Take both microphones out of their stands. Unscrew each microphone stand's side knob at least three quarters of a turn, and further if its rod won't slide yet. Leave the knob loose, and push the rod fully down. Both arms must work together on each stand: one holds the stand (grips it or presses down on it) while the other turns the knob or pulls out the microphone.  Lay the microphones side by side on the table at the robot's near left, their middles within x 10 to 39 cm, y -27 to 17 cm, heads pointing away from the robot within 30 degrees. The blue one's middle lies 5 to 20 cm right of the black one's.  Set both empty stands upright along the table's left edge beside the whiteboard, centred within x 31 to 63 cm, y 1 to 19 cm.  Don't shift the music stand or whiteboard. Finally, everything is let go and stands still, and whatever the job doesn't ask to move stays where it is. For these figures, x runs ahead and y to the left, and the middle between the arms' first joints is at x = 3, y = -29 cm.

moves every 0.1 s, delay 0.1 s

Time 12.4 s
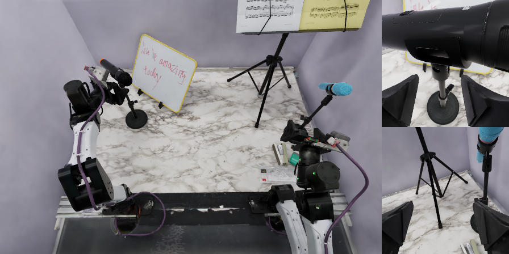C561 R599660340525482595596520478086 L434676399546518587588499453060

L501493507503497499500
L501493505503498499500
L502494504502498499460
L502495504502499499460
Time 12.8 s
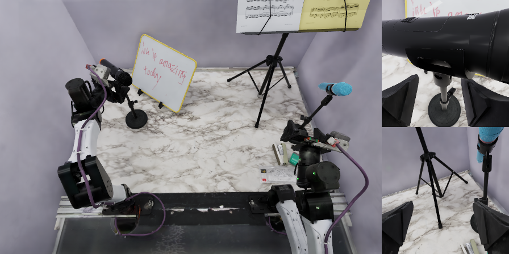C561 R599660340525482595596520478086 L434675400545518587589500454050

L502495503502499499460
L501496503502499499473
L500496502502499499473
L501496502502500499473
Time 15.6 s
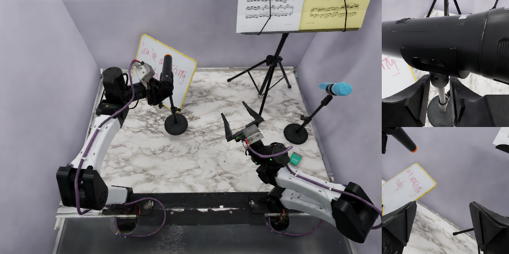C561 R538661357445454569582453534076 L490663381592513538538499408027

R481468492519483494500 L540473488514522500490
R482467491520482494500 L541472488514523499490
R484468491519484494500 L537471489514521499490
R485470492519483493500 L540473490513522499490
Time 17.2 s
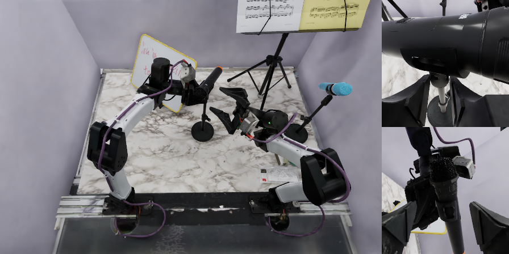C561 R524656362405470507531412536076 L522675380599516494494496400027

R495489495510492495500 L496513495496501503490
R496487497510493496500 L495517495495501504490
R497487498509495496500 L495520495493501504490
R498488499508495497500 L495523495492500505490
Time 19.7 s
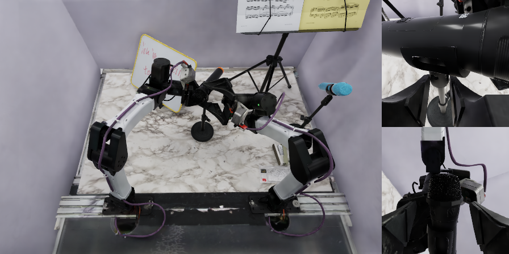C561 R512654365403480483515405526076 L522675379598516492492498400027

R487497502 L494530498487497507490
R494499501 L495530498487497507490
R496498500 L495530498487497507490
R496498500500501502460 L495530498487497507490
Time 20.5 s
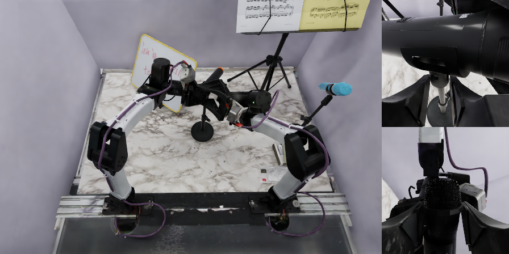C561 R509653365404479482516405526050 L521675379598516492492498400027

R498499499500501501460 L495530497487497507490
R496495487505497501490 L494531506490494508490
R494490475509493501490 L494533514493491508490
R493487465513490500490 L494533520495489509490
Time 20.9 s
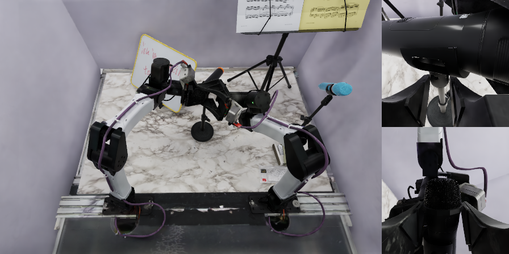C561 R508653366404478482517405525050 L521675379598515492492497400027

R492484455516487500490 L493534525497486509490
R491481447518485500490 L494534521496488509490
R490478439519484501490 L495534517494489509490
R484475434512488501490 L496532505490494508490
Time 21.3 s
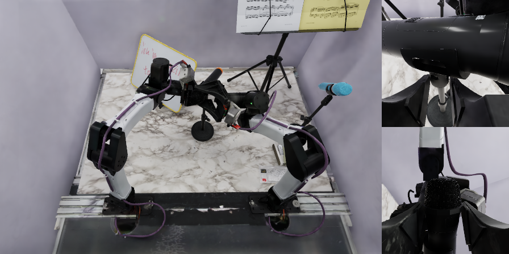C561 R506652361405478477517404522050 L521675380598516492492498400027

R485476445502497501490 L497530494486498507490
R482481455494507499490 L496530494486498507490
R478484465490515499490 L496531494486498507490
R484493482492516498490 L496530495486498507490
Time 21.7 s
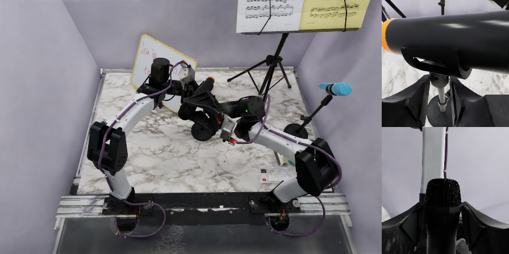C561 R497644342408478469516404522050 L521675380598516492493498400027

R487500489494514497490 L496530495487498507490
R491504494497511497490 L496530495487498507490
R492501489498507497490 L495530496487498507490
R497499487498503498490 L495529496487498507490
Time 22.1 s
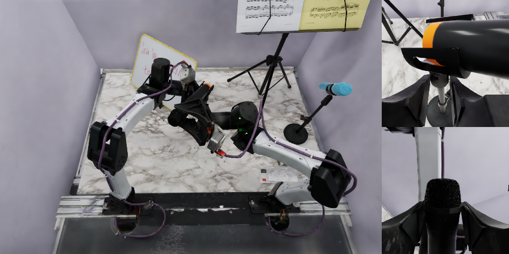C561 R490641336405477482519405523050 L521675380598516492492498400027

R499497485498500498490 L495529496486497507490
R499496485498499498490 L495529497486497507490
R499495483498498498490 L495529497487497507490
R499494481498497499490 L495529497487497507490
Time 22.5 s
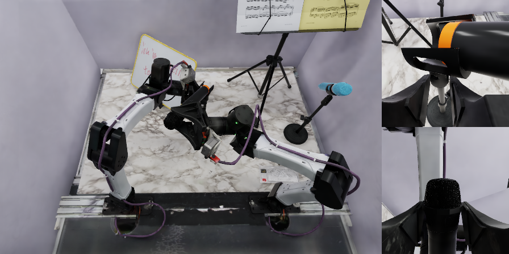C561 R488641334404478485519404522050 L521675380598516492492499400027

R500493482498496499490 L495529497486497507490
R501493483498495499490 L495529497487497507490
R501492484498495499490 L495529497487497507490
R502491483498495500490 L495529497487497507490
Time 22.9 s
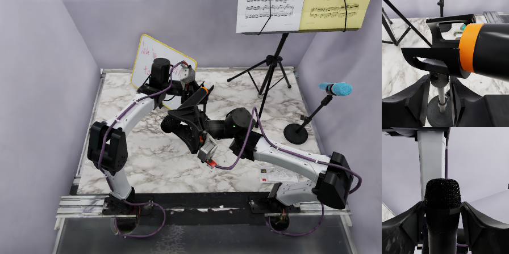C561 R486641331403479487518404522050 L521675380598516492492498400027

R503491483498495500490 L495529497487497507490
R505489485499495501490 L495529497487497507490
R508484491501496504490 L495529497487497507490
R510480493502497505490 L495529497486497507490
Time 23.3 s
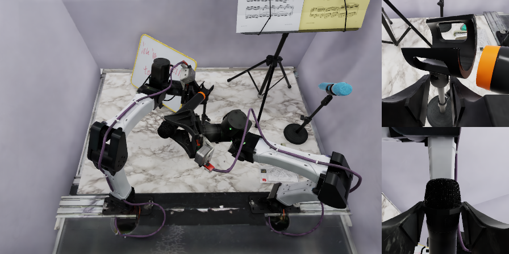C561 R484644328402483486513404527050 L521675380598516492492498400027

R511478493503497506490 L495529497487497507490
R510478493503497506490 L495529497487497507490
R510478493503496506490 L495529497487497507490
R509480494503497506490 L495529497487497507490
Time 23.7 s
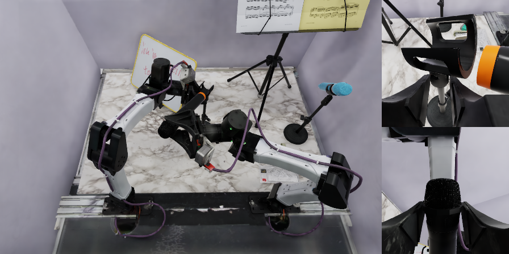C561 R485643328403482485513405527050 L521675380598516492492498400027

R507484496503497505490 L495529497487497507490
R504489498502499503490 L495529497487497507490
R501495500 L495529497487497507490
L495529497487497507490
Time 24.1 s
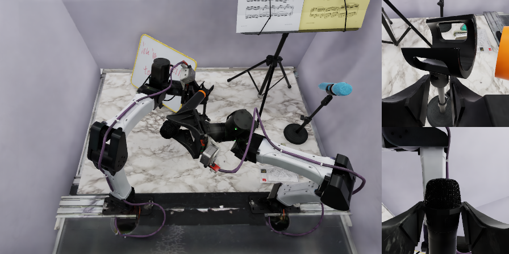C561 R486639326404479482516405526050 L521675380598516492492498400027

R499501502 L495529497487497507490
R499502502 L495529497487497507490
R499502502 L495529497486497507490
R499502501 L495529497487497507490
R499502502 L495529497487497507490
R499502502 L495529497487497507490
R500502502 L495529497487497507490
R499502501 L495529497487497507490
R499502501 L495529497487497507490
R499502501 L495529497487497507490
R500502502 L495529497487497507490
R500502502 L495529497487497507490
R500502501 L495529497487497507490
R499502501 L495529497487497507490
R496513503493505500490 L495529497487497507490
R494524506486509501490 L495529497487497507490
R491535509480514502490 L495529497487497507490
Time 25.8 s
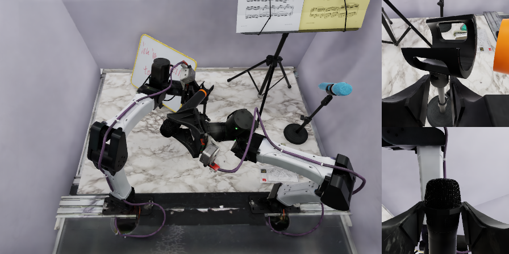C561 R486638328404477487519406527050 L521676379598516492492498400027

R489546508476515502490 L495529497487497507490
R489546509474516503490 L495529497487497507490
R489544513474518504490 L495529497487497507490
R490545514473519504490 L495529497487497507490
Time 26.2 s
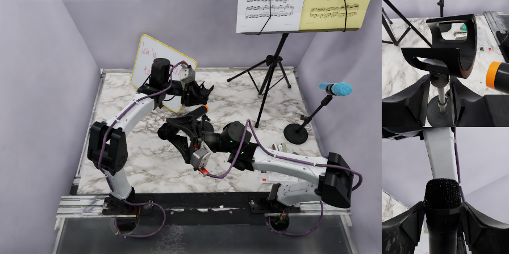C561 R483650329403475506525413543050 L521676379598516492492498400027

R491545513473519504490 L495529497487497507490
R492545513473519505490 L495529497487497507490
R493545512473518505490 L495529497487497507490
R494546512473518505490 L495529497487497507490
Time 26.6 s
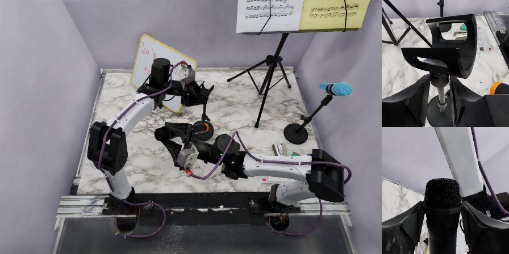C561 R479661333407477529536425556050 L521676379598516492492498400027

R495547510473518505490 L495529497487497507490
R495546509473518506490 L495529497487497507490
R495546508473518506490 L495529497487497507490
R494544508474518507490 L495529497487497507490
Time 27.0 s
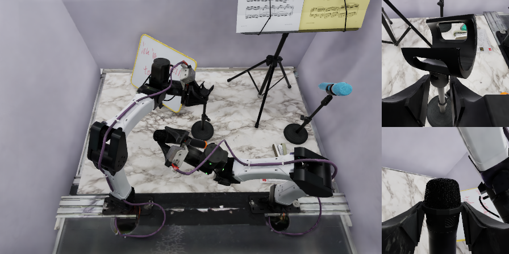C561 R477674337415486550548440564050 L521676379598516492492498400027

R493539508474518507490 L495529497487497507490
R491534508474517509490 L495529497487497507490
R490532507474517509490 L495529497487497507490
R491537507474517507490 L495529497487497507490
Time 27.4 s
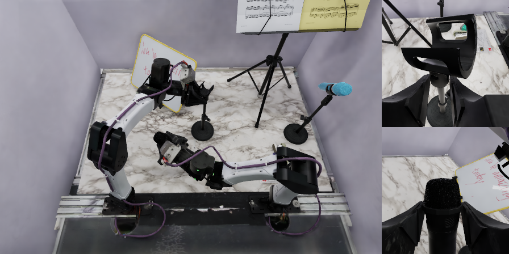C561 R476683341426494568563458565050 L521676379598516492492498400027

R490544506473516505490 L495529497487497507490
R490548505473516504490 L495529497487497507490
R491550505473516503490 L495529497487497507490
R491550505473516503490 L495529497487497507490
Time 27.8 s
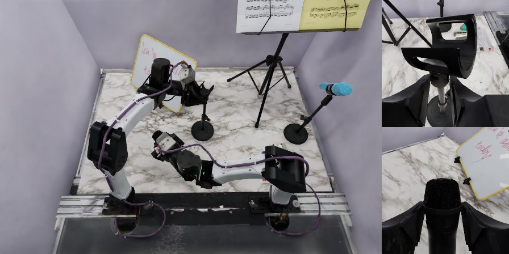C561 R473692346439507579576477560050 L521676379598516492492498400027

R492551505472516502490 L495529497487497507490
R493551507472517502490 L495529497487497507490
R496552510472517501490 L495529497487497507490
R498553513472518500490 L495529497487497507490
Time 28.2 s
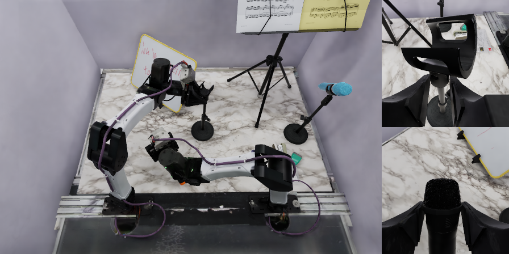C561 R468701348450523583585494553050 L521676379598516492492498400027

R502554516472519499490 L495529497487497507490
R503552518472519499490 L495529497487497507490
R503551517472518499490 L495529497487497507490
R503552515471517499490 L495529497487497507490
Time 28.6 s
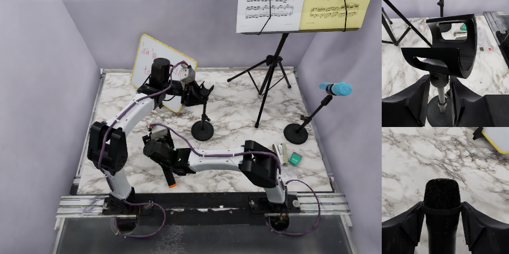C561 R466709355462539584592507539050 L521676379598516492492498400027

R502553514470517499490 L495529497487497507490
R504556508474514498490 L495529497487497507490
R506556501478511497490 L495529497487497507490
R509554495482507496490 L495529497487497507490
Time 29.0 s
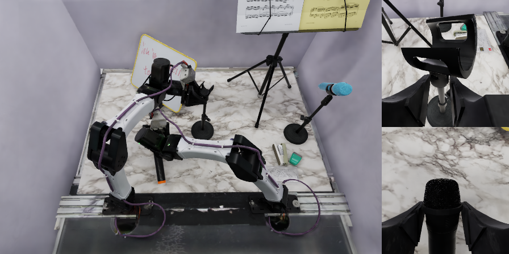C561 R465718363473555579596517521050 L521676379598516492492498400027

R506546493486505497490 L495529497487497507490
R502532493490503499490 L495529497487497507490
R502526494493502499490 L495529497487497507490
R502523495495501499490 L495529497487497507490
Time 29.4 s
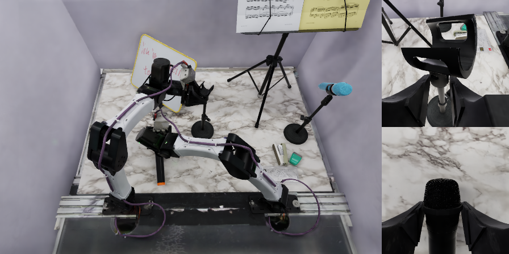C561 R466728363478564574598517514050 L521676379598516492492498400027

R502523495496501499490 L495529497487497507490
R502526496496501498490 L495529497487497507490
R502528496496501498490 L495529497487497507490
R502530496496501499490 L495529497487497507490
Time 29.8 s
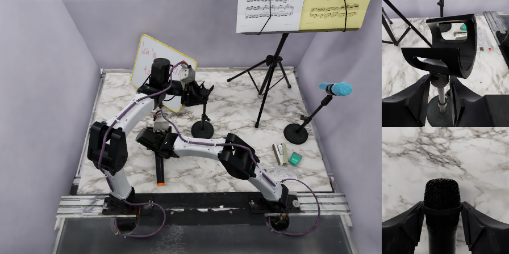C561 R466730363479564573598517513050 L521676379598516492492498400027

R502527496497501499490 L495529497487497507490
R502523496497500500490 L495529497487497507490
R503522496497500499490 L495529497487497507490
R505523496497500498520 L495529497487497507490
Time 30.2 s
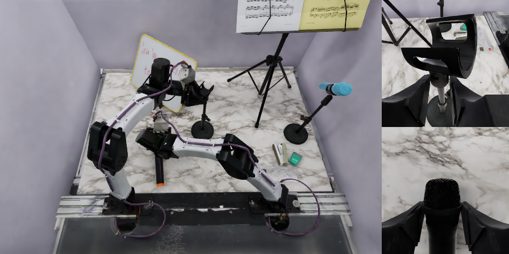C561 R465731363478564574597518513050 L521676379598516492492498400027

R506523494496500497520 L495529497487497507490
R506524494496500497519 L495529497487497507490
R507523494496500497500 L495529497487497507490
R507520495497500497500 L495529497487497507490
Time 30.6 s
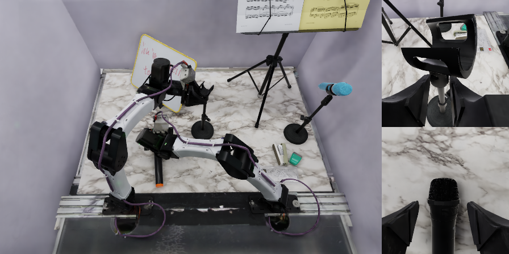C561 R466733362478565573597519513069 L521676379598516492492498400027

R504513497498500498500 L495529497487497507490
R501504499 L495529497487497507490
R499497501 L495529497487497507490
R499496501 L495529497487497507490
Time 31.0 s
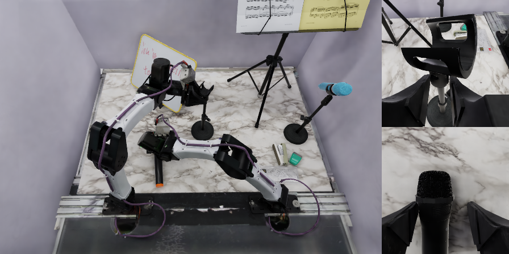C561 R467738361479567571598516513069 L521676379598516492492498400027

R499496501 L495529497487497507490
R499496501 L495529497487497507490
R499496500 L495529497487497507490
R499497500 L495529497487497507490
R499497500 L495529497487497507490
R500497501 L495529497487497507490
R500497501 L495529497487497507490
R500497501 L495529497487497507490
R499497500 L495529497487497507490
R500497501 L495529497487497507490
R500497501 L495529497487497507490
R500497501 L495529497487497507490
R499497500 L495529497487497507490
R499497500 L495529497487497507490
R500497501 L495529497487497507490
R500497501 L495529497487497507490
R500497501 L495529497487497507490
R499497500 L495529497487497507490
R500497500 L495529497487497507490
R500497500 L495529497487497507490
R501483495 L496523498490498505490
R502469490 L497516498493499503490
R502466489 L498514499494499503490
R503453485 L499509499496500501490
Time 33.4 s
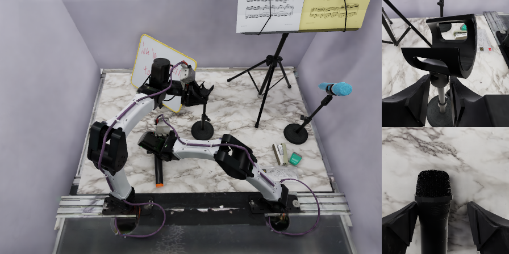C561 R468736361480568571598515512069 L521676379598516492492498400027

R502447480501500503500 L500503499500501500490
R503455479 L500501499501501499490
R511470471501500506500
R520486465501500510500
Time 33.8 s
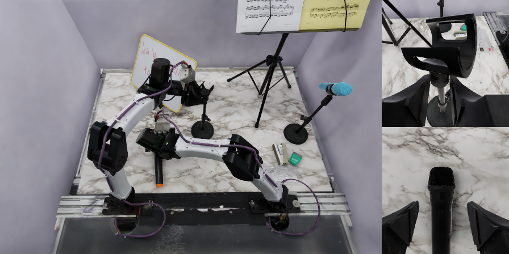C561 R468723357477566571597520513069 L522676380598515492492499400027

R529500459501500513500
R519501467502500513500
R512497473503500519491 L499501499500501500534
R513496476503500523491 L499501500500500500534
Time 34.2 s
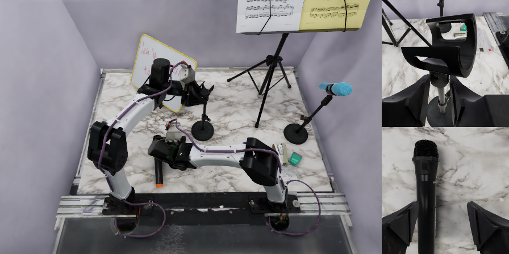C561 R478724347473566570596525513068 L522676380599515492492499400027

R519500476503500521493 L499501500500500500531
R523492484503499525500 L498497499
R521484492503499530500 L498491498
R516486497503499525500 L498490498
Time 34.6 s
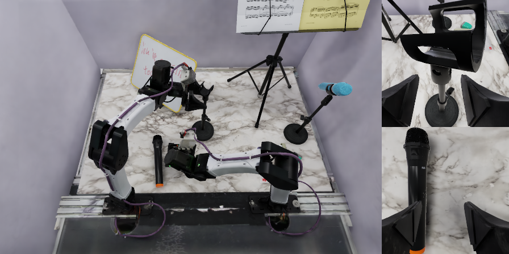C561 R489726340461557572589542514061 L522679380598516492493497400059

R516483506502498526500 L489496499
R515480514502498527500 L480502499
R520487513501497523500 L477504498
R522484515501496522500 L476513497502500498500
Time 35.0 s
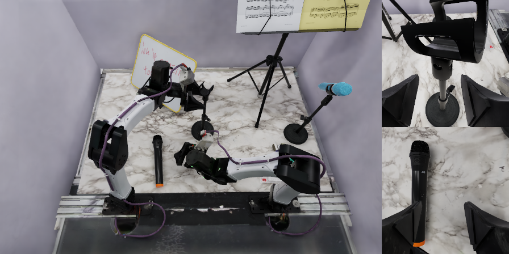C561 R497723343453548574580558513061 L519681381598516493493497400059

R517478516502493523500 L481518493503500497500
R519481515503492522500 L485521491503500496500
R522481517503492521500 L489524493504498495500
R521480517504491522500 L493523496505496494500
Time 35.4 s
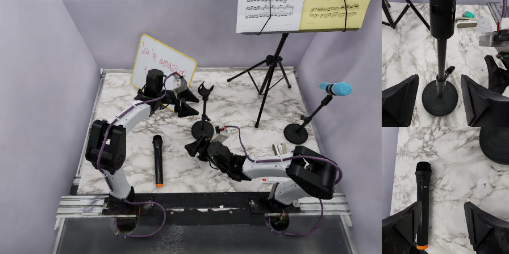C561 R507719350447537576568573512061 L513691380598516495496494400059

R520479516504491522500 L496525496505495493500
R521478516505490522500 L497526499505493493500
R521476516505490522500 L498528503505492493500
R518475513505489522500 L499531506504492493500
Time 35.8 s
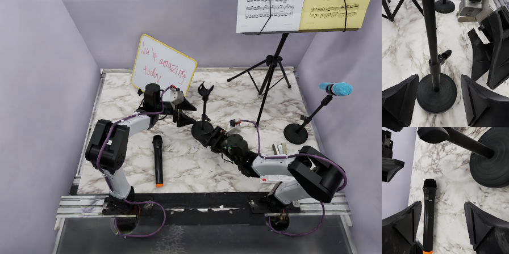C561 R519715361441524577552584513061 L511704377599512499500497400059

R509481504504489517500 L499523506503493495500
R505487499503489515500 L499517506503494495500
R503493496502489512500 L499510506504494495500
R506496499501491511500 L499511505503495496500
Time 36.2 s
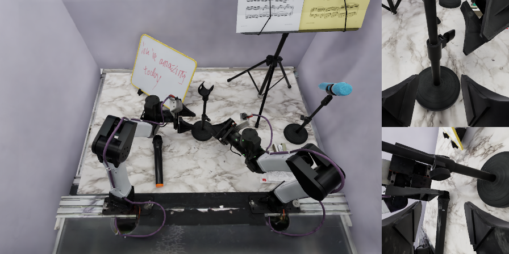C561 R524709366436511576538591519061 L511712377600508504504500400059

R508497500501492509500 L499515503500495497500
R504497497501492508500 L499512503499495497500
R502498494501492507500 L499509503499496497500
R501500494500493506500 L499508503499496498500
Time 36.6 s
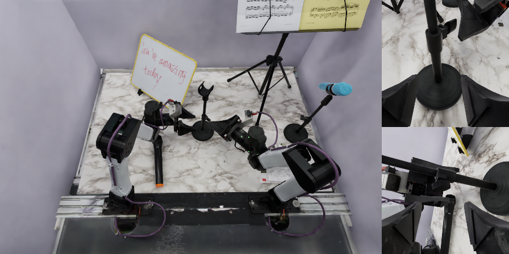C561 R529706370435505576530593520061 L510717377600506507507500400059

R502502494500493505500 L499508503499496498500
R502503495500494505500 L499509502499496498500
R503503496500494504500 L499509502498497498500
R500504494499495503500 L499508502497497499500
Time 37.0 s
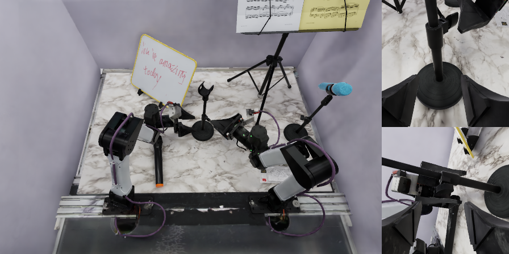C561 R530706371434501575526594521061 L510719377600505509509501400059

R498504492499495502500 L499504502497498499500
R496504491500495501500 L499501502498498499500
R497505491500495501500 L499501501498498499500
R497506492500495501500 L500502501497498499500
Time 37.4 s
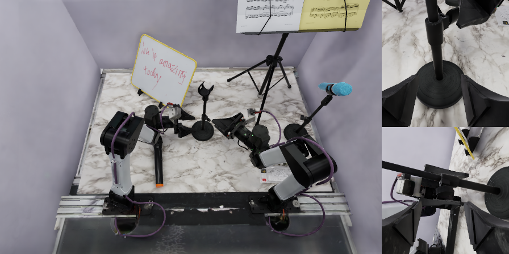C561 R531705371433500575524595521061 L510720377600504509509502400059

R497506492499496500500 L500503501497498499500
R497507492499496500500 L500503501497498500500
R498505494 L499502501
R499502497
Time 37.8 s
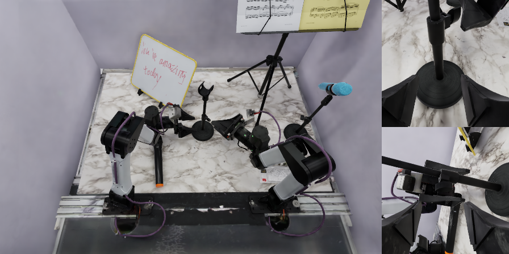C561 R530706370431500572523595522061 L510720377599504510510500401059

hold
hold
hold
hold
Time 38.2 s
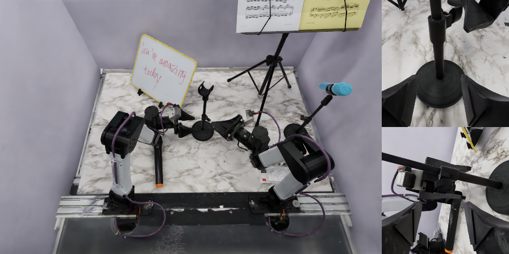C561 R530706369430500571523595522061 L510721377599504511511499401059

hold
R496500507498498501500 L507496502500497500500
R490499514496495503500 L515493504500494500500
R485498519496494503500 L520492506500494500500
R481494523497494504500 L526490505501495500500
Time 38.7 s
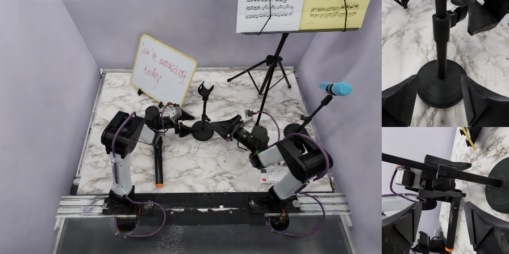C561 R528708371428501569521596520061 L512722378599505515515497401059

R481493520499496503500 L526489506502497499500
R482496518 L525486510503497498500
R487498513 L519485511505498498500
R489497508 L513487509504499498500
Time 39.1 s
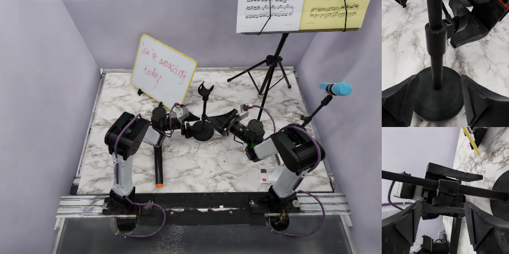C561 R525707376427500568518596520061 L518721378598506517517497402059

R491498504 L507492506
R492498503 L506493505
R492498504 L506492505
R492498504 L506492504
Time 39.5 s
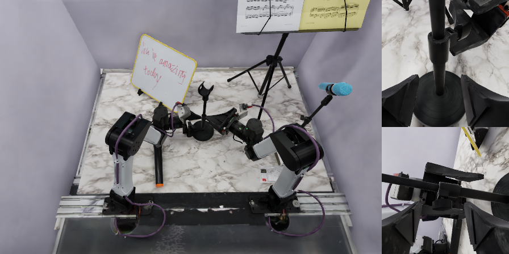C561 R525707376426500568518596520061 L519720379598505518519497402059

R493498503499499499460 L506493503502501499460
R496501502499500499460 L504497501501501500460
R499502501499500499460 L503499500500501500460
R500499501501500500472 L501500500500500500478
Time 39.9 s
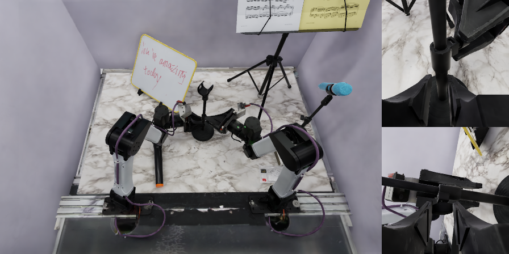C561 R523707377426501567518597518028 L520719379598504517517499402018

R500499500501500500472 L499500502500499500482
R500499500501500500472 L499500502501499500485
L499500502501499500485
L499500502501499500485
L498511499496499502490
L496522496491499504490
R500499500516500487490 L495531493488499506490
R500499500529500476490 L494538491485499507490
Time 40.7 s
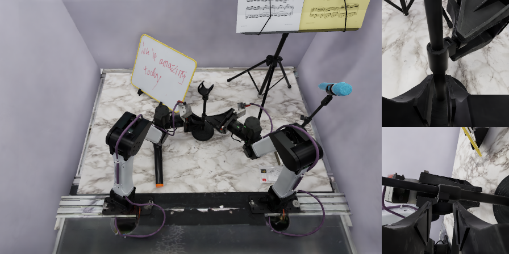C561 R523707377426501567519596520028 L520719379598504517517499401016

R500499500535500470490 L493543489483499508490
R500499499545500461490 L493542488482500508490
R500499499554500453490 L494541488482500507490
R501500499562500446490 L494541488482500507490
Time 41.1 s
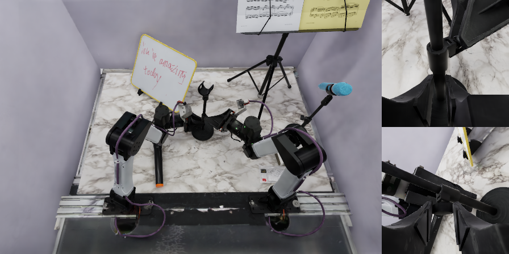C561 R523706377426500568542579545028 L520719380598505518518500402016

R501500499566499443490 L494541488482500507490
R499499496556499451490 L493541487482500507490
R497499493544499460490 L494541486482501508490
R498499492546499459490 L494540484482502508490
